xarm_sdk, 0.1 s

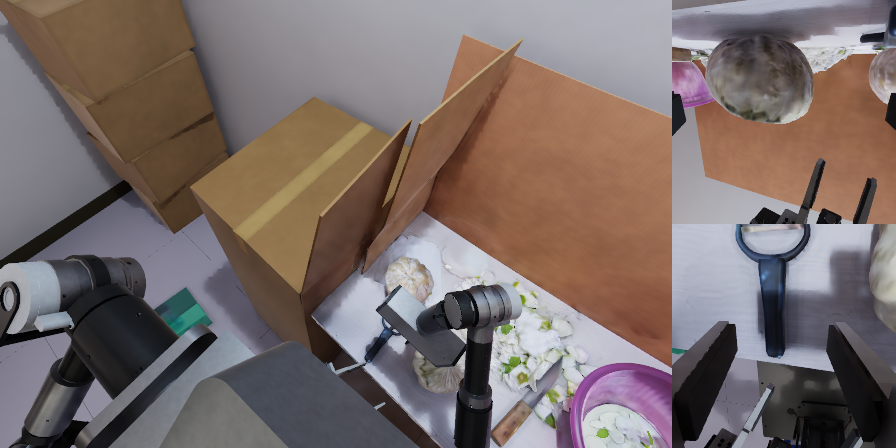R 334 26 133, 7 19 -98, -5 -98 -20, 37. L 227 22 49, 87 -45 -20, 45 89 0, 82. Camera 72 -11 882, 44 36 -83, 64 -77 0
right.set_servo_cartesian([333.9, 25.8, 133.0, -168.6, -3.7, -3.4])
right.set_gripper_position(388)
left.set_servo_cartesian([227.2, 22.1, 48.7, -178.9, 78.6, 154.1])
left.set_gripper_position(847)

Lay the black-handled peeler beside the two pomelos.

right.set_servo_cartesian([341.2, 13.3, 146.7, -166.8, -3.6, -3.5])
right.set_gripper_position(398)
left.set_servo_cartesian([227.2, 22.1, 48.6, -179.0, 78.7, 154.1])
left.set_gripper_position(829)
